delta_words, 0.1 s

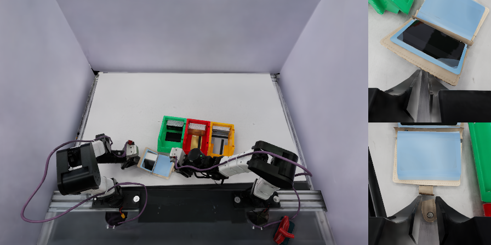R -25 931 308, -78 58 21, 26 0 96, 19. L -209 930 347, 84 50 19, 22 -1 -98, 9. Camera 957, 0 86 52, 100 -1 0

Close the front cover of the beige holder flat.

R right 3 down 4 near 2 tipnear 1 tipright 1 close 11 L down 1 away 1 tipaway 0 close 1
